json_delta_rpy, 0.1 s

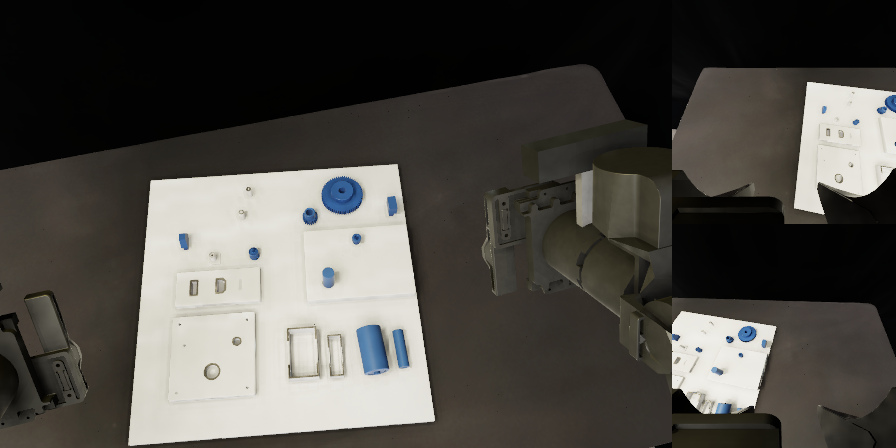R 332 -246 219, 74 2 -67, 2 -100 0, 74. L 336 252 210, 71 1 -70, -1 -100 -2, 74. Camera 146 -1 754, 44 -11 -89, -25 -97 -1

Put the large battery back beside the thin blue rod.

{}
